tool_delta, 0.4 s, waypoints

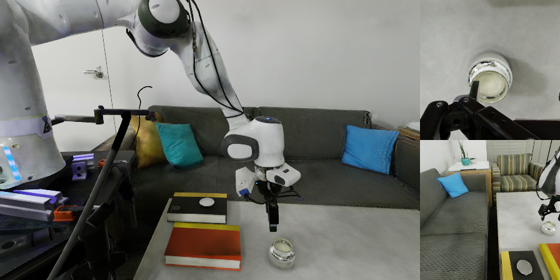R 199 495 630, 10 99 -1, 11 0 99, 89. Camera 617, 0 32 95, 100 0 0

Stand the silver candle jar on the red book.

R465466501500502496500
